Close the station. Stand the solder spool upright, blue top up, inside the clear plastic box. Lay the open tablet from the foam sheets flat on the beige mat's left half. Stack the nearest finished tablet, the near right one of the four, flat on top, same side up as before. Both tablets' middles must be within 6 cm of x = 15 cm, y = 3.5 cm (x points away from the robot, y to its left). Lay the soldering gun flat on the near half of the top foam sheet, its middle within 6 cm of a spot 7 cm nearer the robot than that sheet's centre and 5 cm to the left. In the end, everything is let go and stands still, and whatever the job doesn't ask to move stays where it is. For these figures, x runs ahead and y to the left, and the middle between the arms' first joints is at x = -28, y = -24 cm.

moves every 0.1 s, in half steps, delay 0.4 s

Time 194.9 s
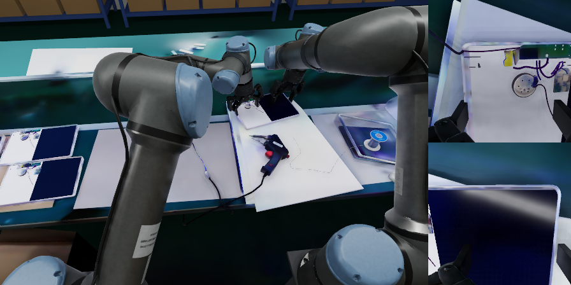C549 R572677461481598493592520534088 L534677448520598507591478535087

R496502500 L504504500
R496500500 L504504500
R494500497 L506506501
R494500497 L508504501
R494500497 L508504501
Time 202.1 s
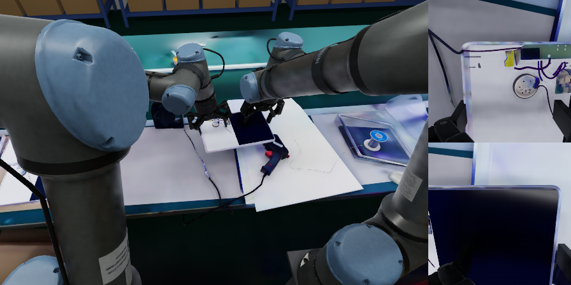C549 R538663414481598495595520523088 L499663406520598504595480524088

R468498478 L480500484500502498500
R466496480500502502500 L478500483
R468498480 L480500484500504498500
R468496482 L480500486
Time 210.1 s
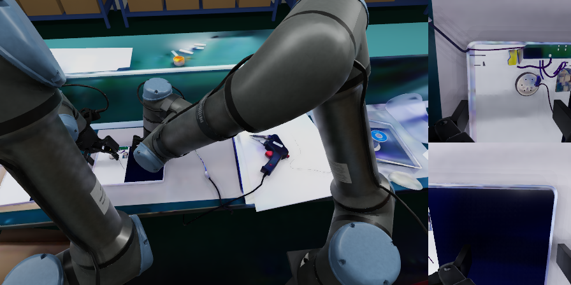C549 R446679385479598498597521510088 L404679382521598502597479511087

R490462501 L510470501
R488462501 L510470501
R486464500 L512468501
R492474501 L508482501
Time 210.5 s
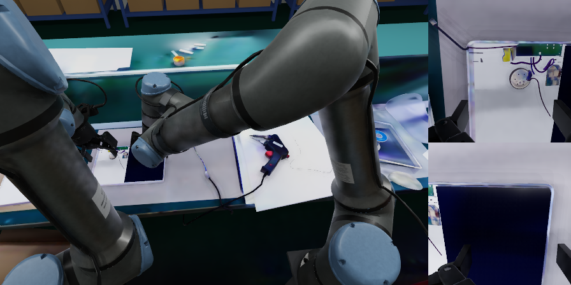C549 R445674385480598498597520510088 L404673382521598502597479510087

R496486500 L504492500
R500494502
R500496502
R500496502
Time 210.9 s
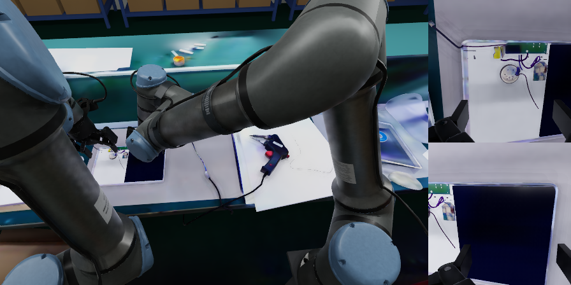C549 R444668385480598498597520510088 L406668383521598502597479510087

R500496502
R500496502
hold
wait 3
L480500500
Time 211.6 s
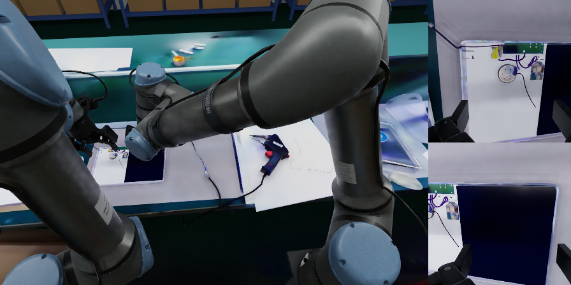C549 R443667385479598499597521510088 L407667383521598502597479510087

L428498498
L356496489500498500500
L292496472500496502500
L257496446500494500500
L252498419500492500500
L274498403500494498500
L318498403500494500500
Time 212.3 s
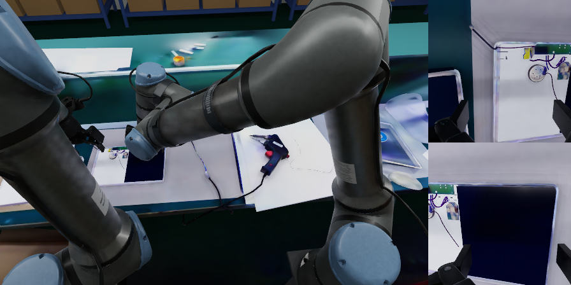C549 R443667385479598499597521510088 L391667381521598502597479511087

L381498430
L448498464
L487500492
hold
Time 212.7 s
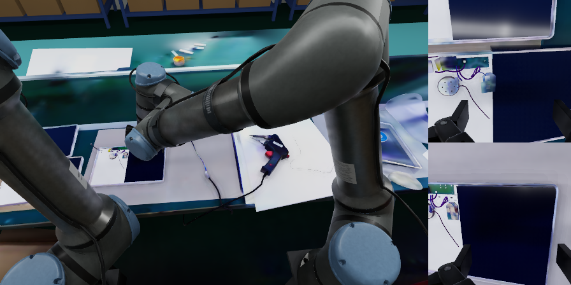C549 R443667385479598499597521510088 L349667367521598503597479515087

hold
hold
R490500499
R458498497496498500500
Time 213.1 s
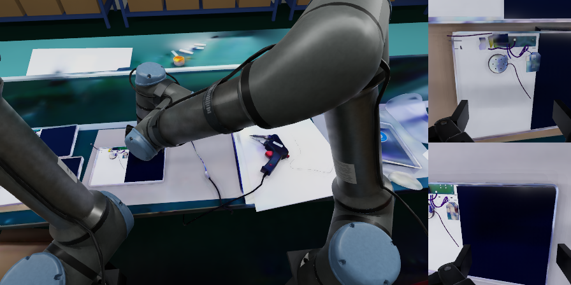C549 R443667385479598499597521510088 L338667361521598503596479516087

R414496492492496501500
R373500483486494500500
R346500472484492502500
R327502462480490502500
R322504451480490502500
R327508444480490500500
R342510438480492500500
